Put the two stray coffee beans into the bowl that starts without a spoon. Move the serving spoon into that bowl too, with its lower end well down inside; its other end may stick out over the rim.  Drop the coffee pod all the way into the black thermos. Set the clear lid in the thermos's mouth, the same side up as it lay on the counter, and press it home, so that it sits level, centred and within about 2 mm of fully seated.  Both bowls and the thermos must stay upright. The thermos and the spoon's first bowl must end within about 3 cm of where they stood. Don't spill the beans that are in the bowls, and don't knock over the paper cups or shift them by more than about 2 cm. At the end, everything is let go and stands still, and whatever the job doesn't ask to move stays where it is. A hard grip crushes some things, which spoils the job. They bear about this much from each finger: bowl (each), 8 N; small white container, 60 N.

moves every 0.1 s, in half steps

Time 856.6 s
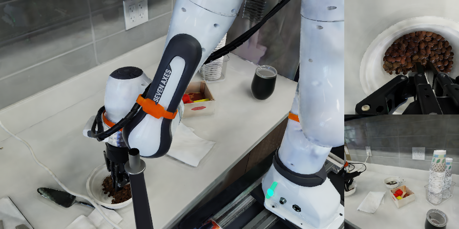C540 R470682380487598488560498420008e552531388

R493486504502496506493
R495486504502496506493
R497488503
R501490502
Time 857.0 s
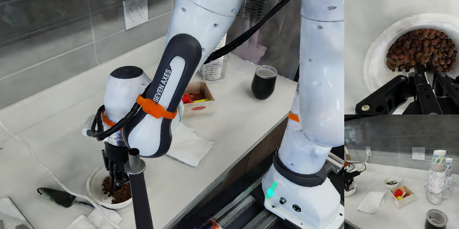C540 R469681380485598488561500421008e552531388

R503490501
R504492501
R506496500
R508498499
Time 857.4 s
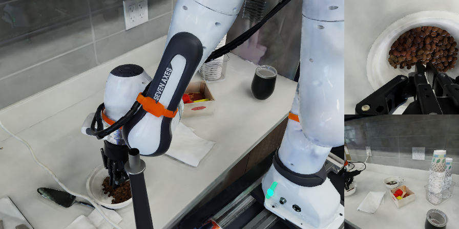C540 R468680381484598489562501421008e553531388

R508500499
R506500498
hold
hold
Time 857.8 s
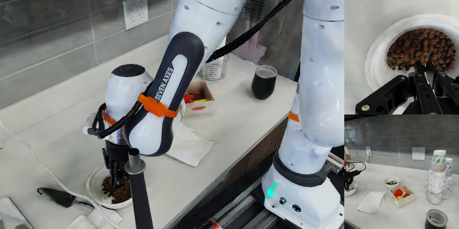C540 R469680380484598488562501421008e553531387

hold
hold
hold
R500500500500500500514
R500500500500500500513
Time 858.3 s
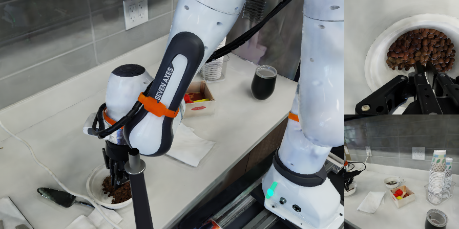C540 R469680380484598488562501421008e553531387

R500500500500500500512
hold
hold
hold
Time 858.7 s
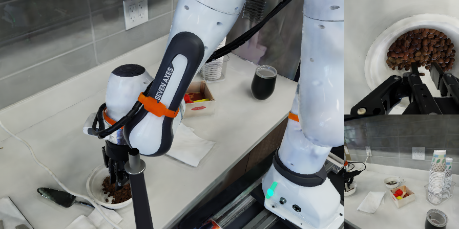C540 R469680380484598488562501421021e553531387

hold
hold
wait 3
R499478504
R501454508
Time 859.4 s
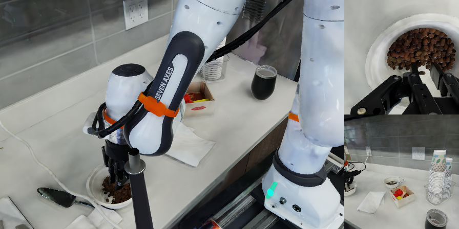C540 R469679381484598488561501421021e554530387

R495430537501482497500
R493414563504464494500
R481410607508440493500
R470412640511422490500
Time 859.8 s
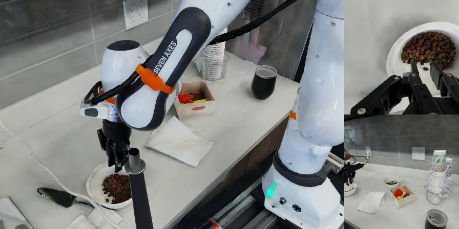C540 R468668390488599488576502435021e562527387

R467432669516416492500
R468450683522416495500
R476474689527426499500
R480492688531436505500
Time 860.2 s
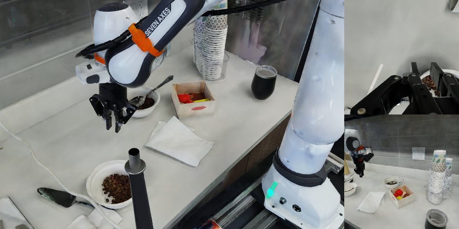C540 R465658417491599496595508470021e564527392

R485510686532446506500
R486520690532450508500
R487526692533452512500
R490528695533452512500
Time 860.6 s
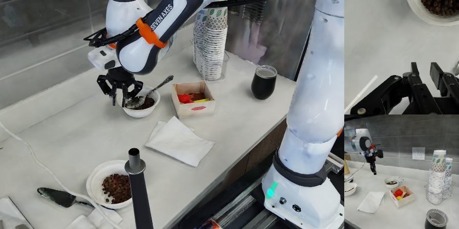C540 R466657445484598510599516497021e563528398

R494532694536450513500
R498532694539448515500
R505536694545446515500
R512538692549444514500
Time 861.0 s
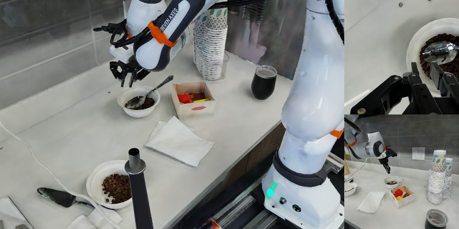C540 R468659474472593524594522526021e561531407

R509550689552444512500
R503560682552444512500
R473584635535450493500
R443606590518456471500
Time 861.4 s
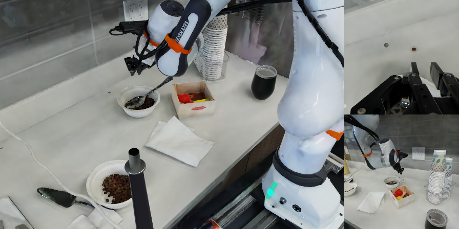C540 R472665498462585536584515553021e557539420

R428600551507468464500
R429586534503476465500
R449560523503484478500
R471542520502490487500e476538529
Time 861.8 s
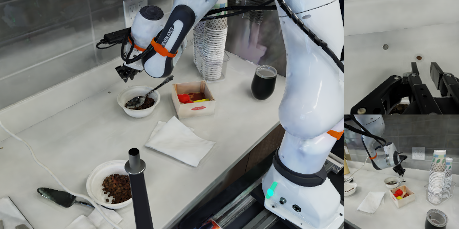C540 R464674501470589533578503563021e550546425

R487532517501494491500e487528525
R494526515502498493500
R496524512
R494524506
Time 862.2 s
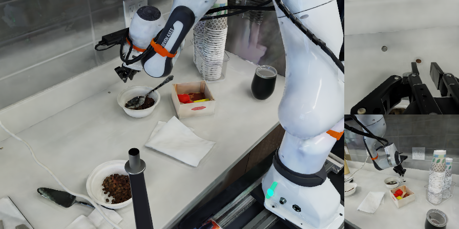C540 R464675503471590534576500564021e550547427

R496522506
R495516504
R497508503
hold
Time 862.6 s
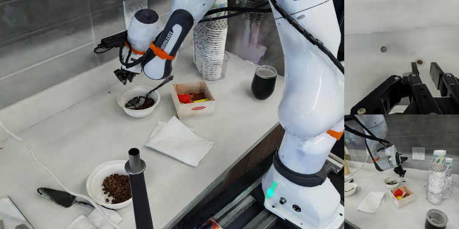C540 R463678503472590533577500564021e548550428

hold
R502496499
R503496497
R503496497
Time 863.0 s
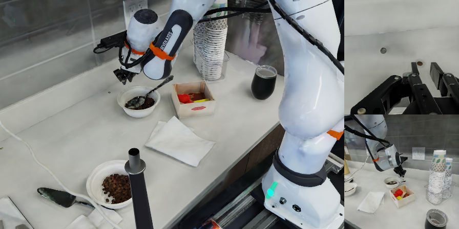C540 R463678503473590534577499564021e548550428

R503496497
R503496497
R503496497
R503496497
R503496497
R497514505494506496500
R493532511489512491500
R487546517489512493500
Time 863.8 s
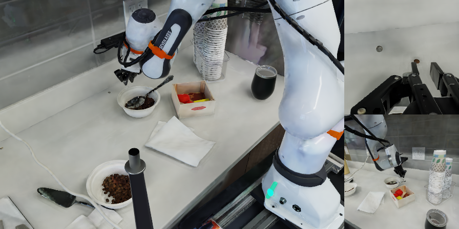C540 R464679504477592533579498561021e547550428

R475556521491508499500
R477556518494504502500e487550542
R480552515495502504500e490546539
R482540514
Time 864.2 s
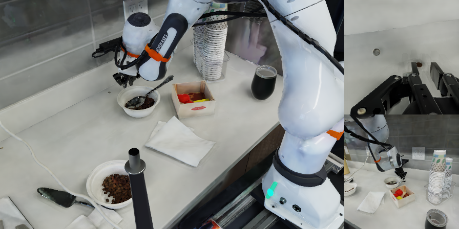C540 R463685505479593532580498560021e546554431

R483530514
R482524510
R484522508
R485520505
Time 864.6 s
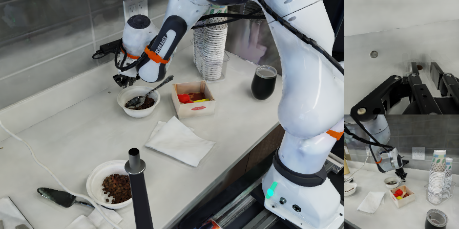C540 R463687506479593531581498559021e545556432

R485518505
R485514505
R485514505
R485512505
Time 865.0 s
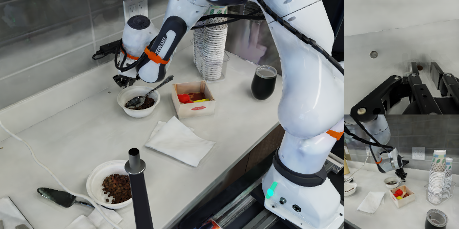C540 R463688506479593531581498559021e545557433

R487514504
R489512504
R491510505
R493504504
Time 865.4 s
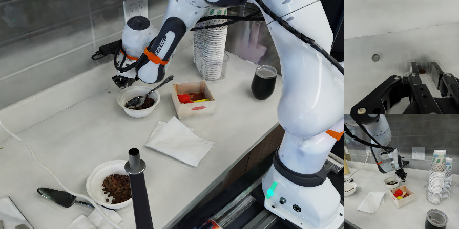C540 R461689507478593531581499559021e545558434

R498504501
R499504498
R501504496
R501504496
R501504496
R501504496
R501504496
R503504495
R503504495
R503504497
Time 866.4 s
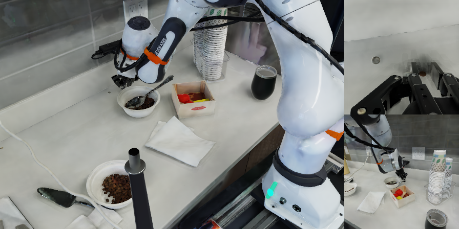C540 R461689507477592531580500559021e545558434

R503504497500500500480
R503504497500500500480
R503504497499500498483
R503504495499500498491
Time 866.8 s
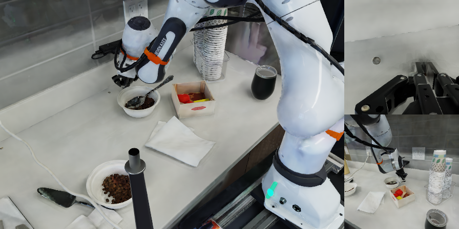C540 R461689507477592531580500559009e545558434

R504504494499500498491
R504504494499500498491
R504504494
R504504494
R505504496
R504504494
R504504494
R504504494
R508482491
R511460488
R513446483
R517434482
R521436487
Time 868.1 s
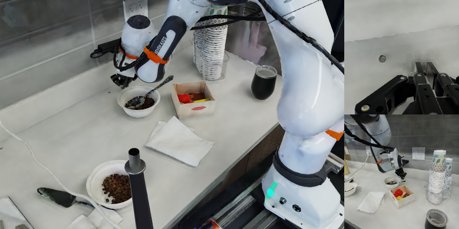C540 R460686506476592531580501560009e546557434

R525446492
R523458494
R522468495
R520472496
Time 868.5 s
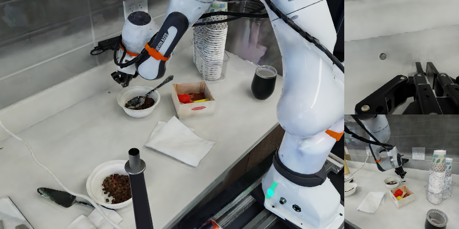C540 R461683505476592531580501560009e547554432

R516474497
R512478498
R508488498
R502496499
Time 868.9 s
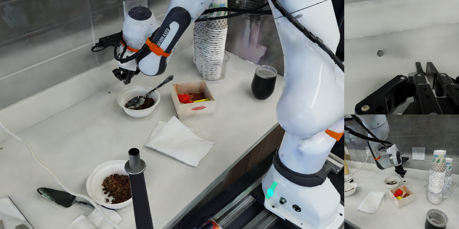C540 R463680505478592531580499559009e549551431

hold
R496506501
R497506503
R495504504
R495504504
R495504504
R495504504
R495504504
R495504504
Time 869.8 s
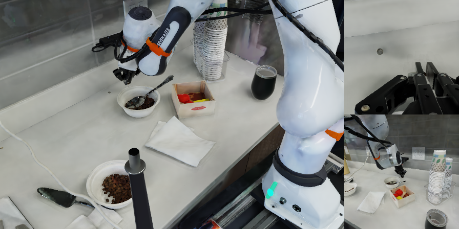C540 R463680504478593531580499559009e549551431

R495502504
R495502504
R495500504
R495500504
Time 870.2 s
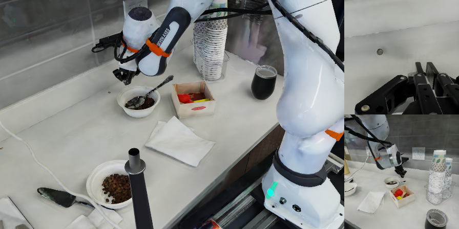C540 R463680504478593531580499559009e549551431

R497500503
hold
hold
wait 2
R511474490502508512491
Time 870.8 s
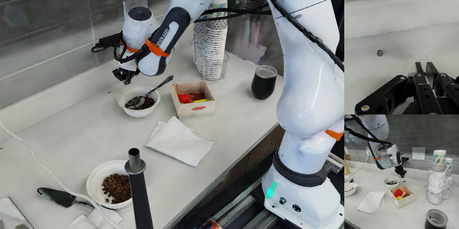C540 R462680505477592531580500559009e549551431

R523450482502518525491
R552414447497540528491
R579384413490558528491
R579382362481570513491
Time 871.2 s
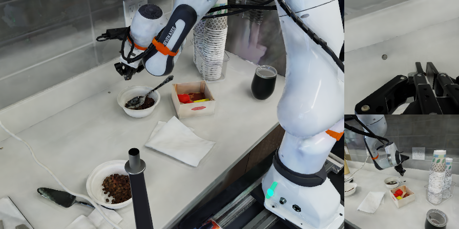C540 R465672502470589534589513545009e552545425

R572388321475574500491
R553418289473564490491
R542442280477554487491
R536466284476550485491
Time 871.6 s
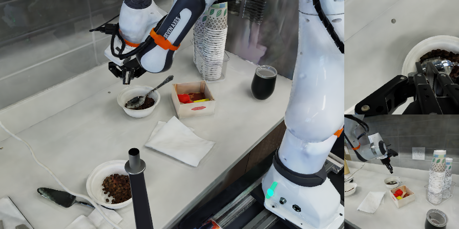C540 R467661473482594530598514516009e557533407

R533484293476552485491
R529494301479550486491
R524498305482548489491
R525504307485544492491
